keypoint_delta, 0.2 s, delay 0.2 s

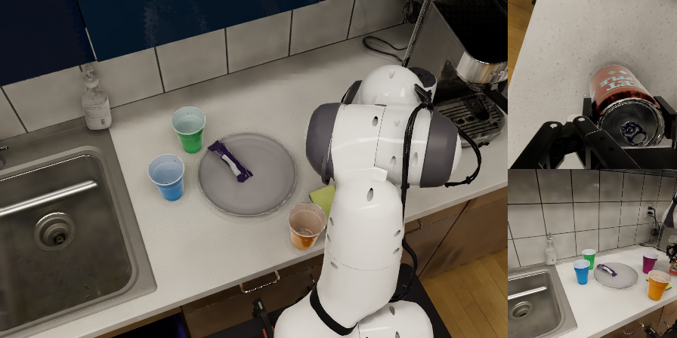R 341 1223 782, -1 100 -1, -73 0 69, 59. Camera 1427, 0 85 53, 100 0 0

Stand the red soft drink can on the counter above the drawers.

R500500507476500525525500479
